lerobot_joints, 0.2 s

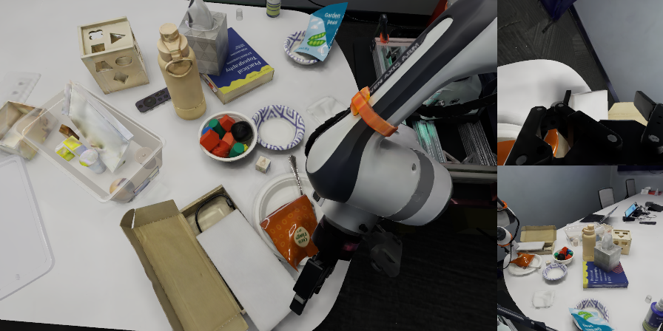R joints 70 30 -12 -121 159 154 -54, 339 563 98, 30 74 -60, 50 42 76, 88. Camera 440 581 666, 4 -45 -89, -100 -8 0
{"j1.pos": 70.4, "j2.pos": 30.2, "j3.pos": -12.0, "j4.pos": -120.7, "j5.pos": 158.9, "j6.pos": 154.2, "j7.pos": -54.0, "grip.pos": 99}

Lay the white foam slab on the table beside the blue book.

{"j1.pos": 69.6, "j2.pos": 35.0, "j3.pos": -11.7, "j4.pos": -116.9, "j5.pos": 158.2, "j6.pos": 152.6, "j7.pos": -53.2, "grip.pos": 100}
